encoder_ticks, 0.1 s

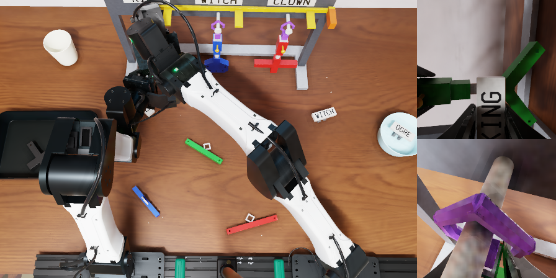R joints 46 147 139 -26 22 15, 532 187 170, 80 28 -53, 32 -95 -1, 29. L joints -2 116 39 67 13 88, 483 195 105, 95 -26 -17, -19 -3 -98, 22. Camera 10 43 892, 34 1 -94, 1 -100 0
2571,3719,3627,1748,2296,2219,29,2020,3373,2491,2805,2200,3045,22

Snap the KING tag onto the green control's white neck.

2571,3719,3627,1748,2296,2219,7,2061,3379,2504,2797,2336,3074,5
